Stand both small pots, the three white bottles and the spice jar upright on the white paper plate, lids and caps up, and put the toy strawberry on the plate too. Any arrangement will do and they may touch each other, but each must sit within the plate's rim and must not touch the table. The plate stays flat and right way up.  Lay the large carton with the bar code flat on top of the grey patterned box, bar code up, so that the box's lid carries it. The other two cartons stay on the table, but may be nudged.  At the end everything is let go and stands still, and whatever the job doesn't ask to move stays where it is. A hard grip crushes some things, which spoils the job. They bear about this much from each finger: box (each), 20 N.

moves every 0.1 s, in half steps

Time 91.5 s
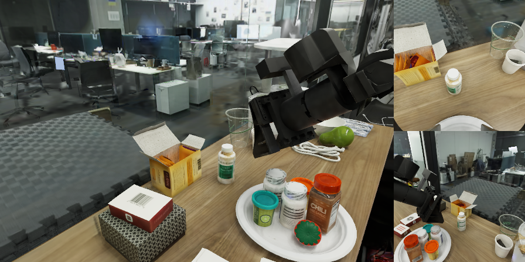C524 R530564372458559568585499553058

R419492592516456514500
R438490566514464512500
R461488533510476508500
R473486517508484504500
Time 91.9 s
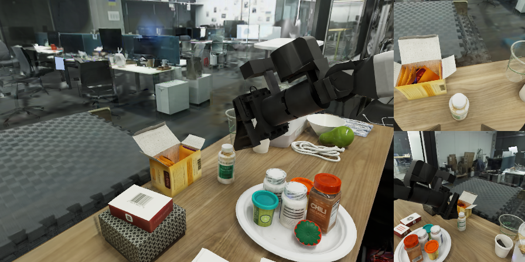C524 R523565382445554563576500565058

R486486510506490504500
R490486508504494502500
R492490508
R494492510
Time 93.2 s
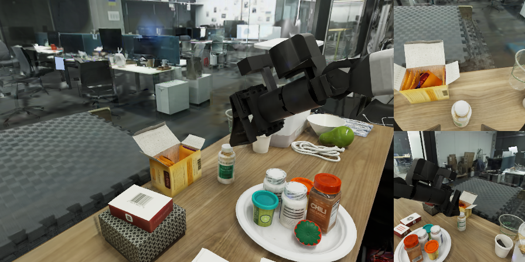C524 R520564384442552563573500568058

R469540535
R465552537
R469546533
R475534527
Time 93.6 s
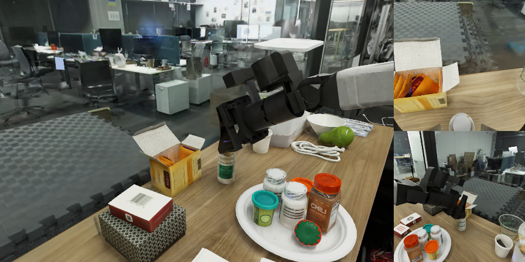C524 R514572390442553562573500568058

R488514516
R494500506
R500496500
R500496500
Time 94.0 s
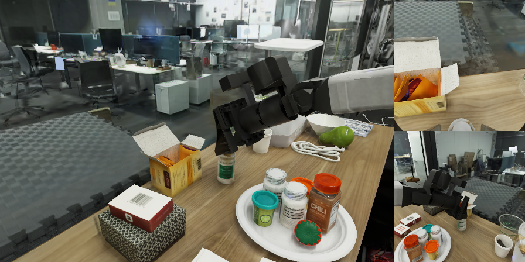C524 R513573391442553562573500568058

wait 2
R500498500500500502491
R500498498500500502491
R500498498500500500481
R500498498500500500481
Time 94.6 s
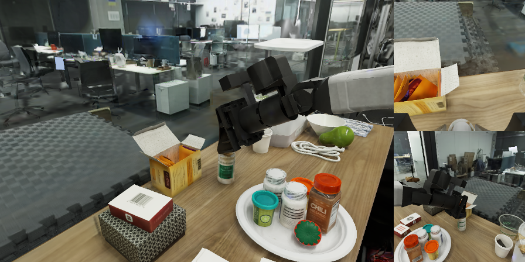C524 R513573391442553562573500568042

R500498498500500500481
R500498500500502500483
R500498498500502500491
R502498500500502500484
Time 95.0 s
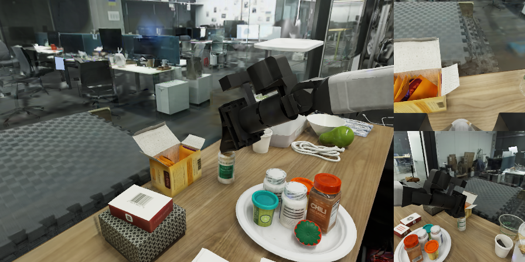C524 R513573391442553562573500568023

R500498498500500500484
R500498498500500500491
R500498498500500500491
R500498498500500500491
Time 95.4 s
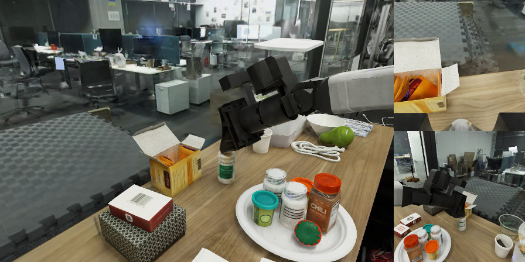C524 R513573391442553562573500568023

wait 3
R500470498502500502490
R500442500504500504490
R500392498508500508490
R500342496512500512490
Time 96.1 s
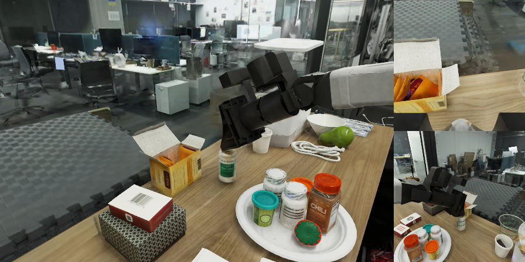C524 R513570391442554562573500568023

R511314466514500512490
R524308431514498512490
R545334385508498506490
R552368356502498504490
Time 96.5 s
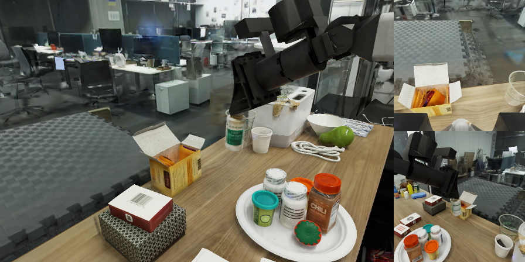C524 R518544382440547564573499568023

R555408340496498498490
R555434340492498496490
R556454352492500494490
R562462360492502494490
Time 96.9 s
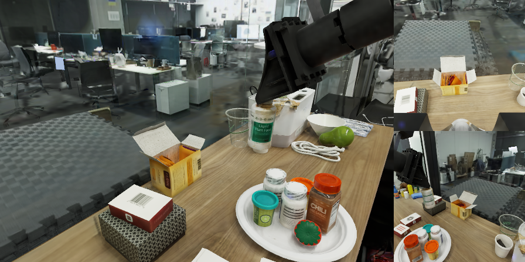C524 R526532356438549561570500572023

R553498390494504496490
R542530417494504496490
R527580459496506498490
R508610488498506500490
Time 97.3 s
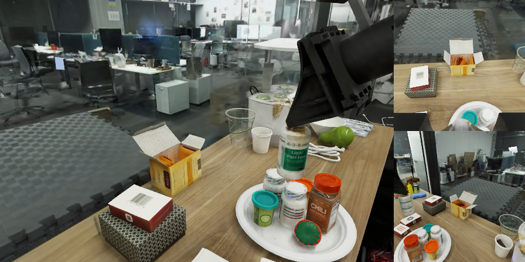C524 R532536340439554558568499573023

R498592508502506504490
R488554514508506510490
R477494517511504518490
R475470519513504520490
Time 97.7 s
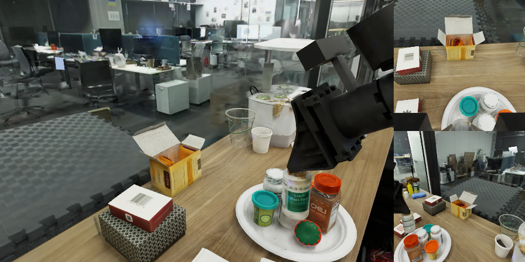C524 R534554340443559557570498572023

R480464515511504518490
R486470512508502514490
R492478508506502510490
R494480506506502510490
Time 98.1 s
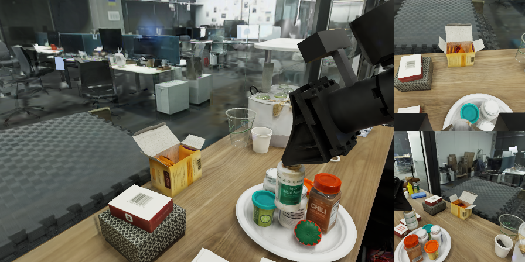C524 R532552341441555559570499571023

R494482504504502508490
R498486502504502506490
R498490502
R500494500
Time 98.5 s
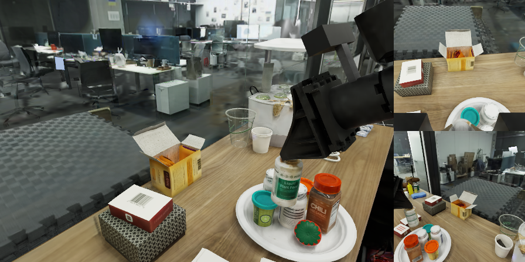C524 R532550342440552561571500571023

hold
R502504500
R502506500
R502504498
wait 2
R502518498
R502534496
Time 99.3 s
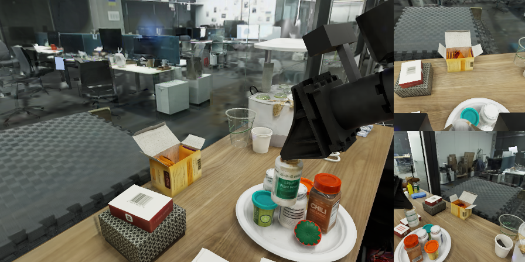C524 R532551342440552561571500570023

R502548496
R498548500
R494540504
R490534508
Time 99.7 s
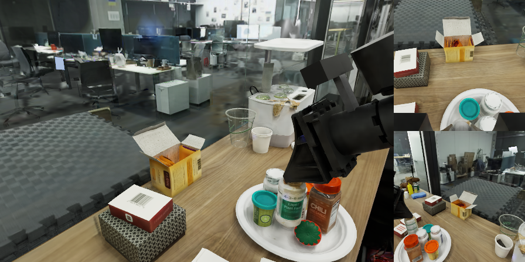C524 R534560341441554560571499570023

R490534508504500506490
R490538508
R492540508
R494540510
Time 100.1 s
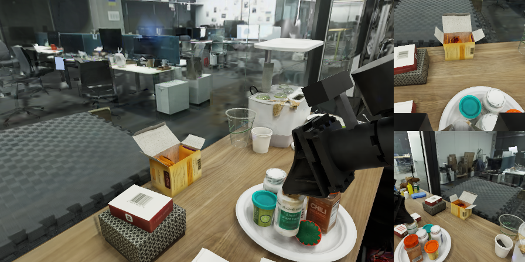C524 R534565340440553561571499570023

R496536512
R496536510
R496534508
R496532508
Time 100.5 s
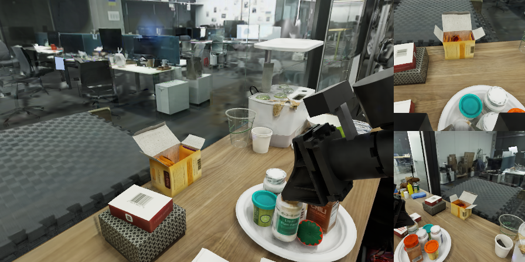C524 R534568341439551561571500570023

R496528508
R496522508
R496520506
R496520506
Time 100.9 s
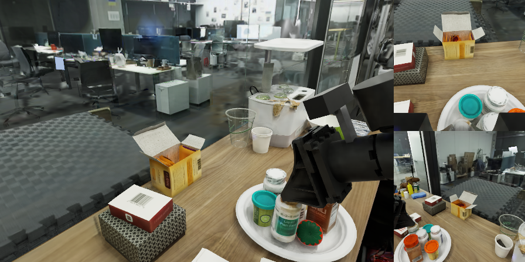C524 R534569341439550562571500570023

R496522506
R496522504496498496490
R498520504496498496490
R498510502
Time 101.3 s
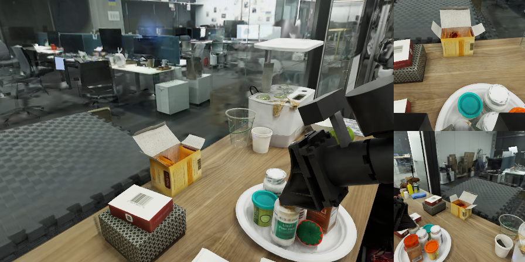C524 R534572342440552561571500570023

hold
hold
R498496500
R500496500
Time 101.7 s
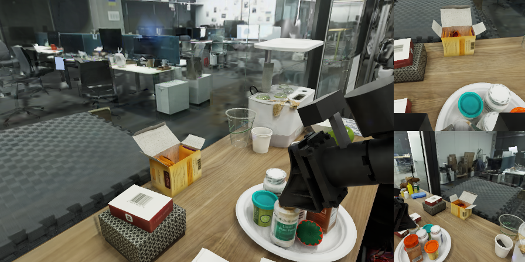C524 R534572342440552560571500570023

R500496500
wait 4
R500496500
R500496500500500500518
R500496500500500500518
R500496500500500500514
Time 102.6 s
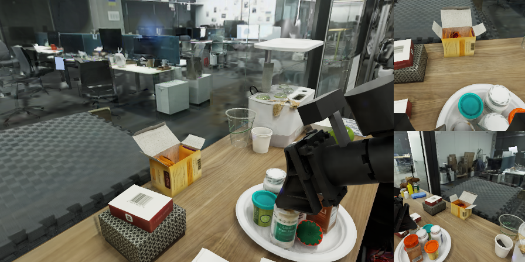C524 R533571342440552561571500571042

hold
R502504498
R502504498
R502504498
R502482498
R502460498
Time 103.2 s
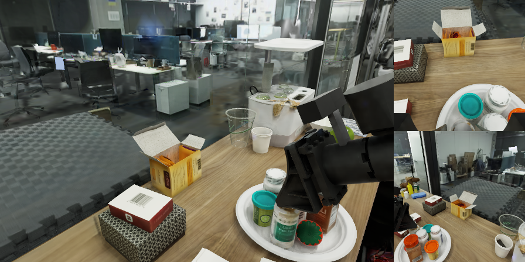C524 R533571342440553560571500571040

R512430490500500500508
R525410481502500500508
R549412461502500500524
R564426450500500500517
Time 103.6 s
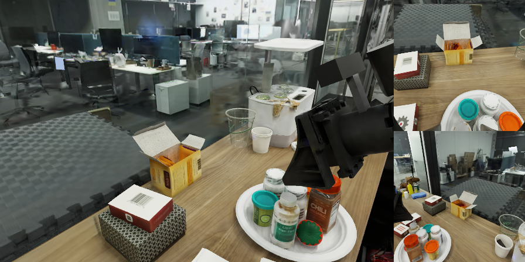C524 R537556340439550561571501571063

R562460450498500496517
R553488460496500494505
R535518473492500490505
R523536483492500488500
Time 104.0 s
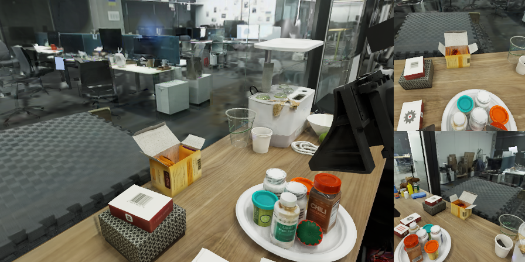C524 R543548335438548562571501571074

R514536486492500490500
R510530488494500492500
R508526490496500494500
R506524492496500494500
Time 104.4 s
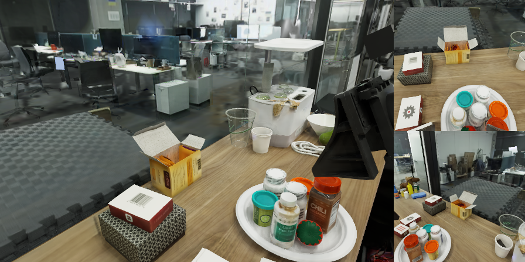C524 R544551334439551561571500571074

R506520494
R504510496
hold
hold
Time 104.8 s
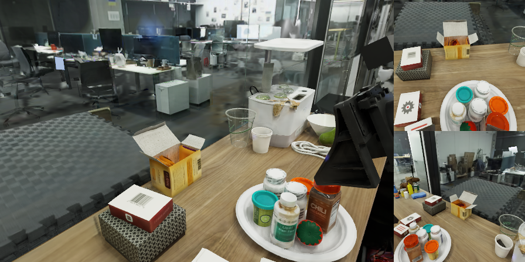C524 R545553334440553560571500571074

hold
hold
hold
hold
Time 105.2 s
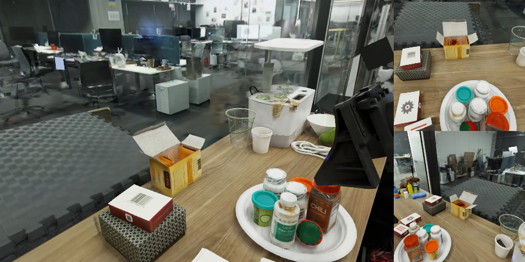C524 R545553334440553560571500570074

hold
hold
hold
hold
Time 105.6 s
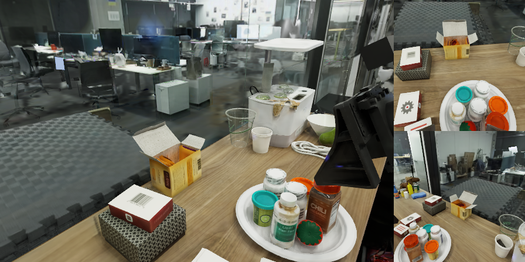C524 R545553334440553561571500570074

hold
hold
hold
hold
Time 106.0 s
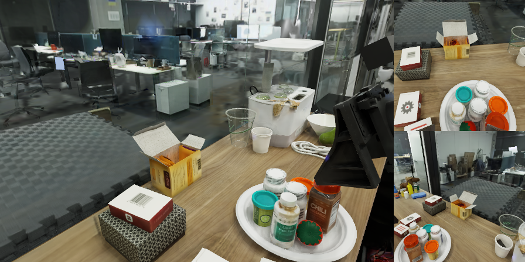C524 R545553334440552561571500570074

done
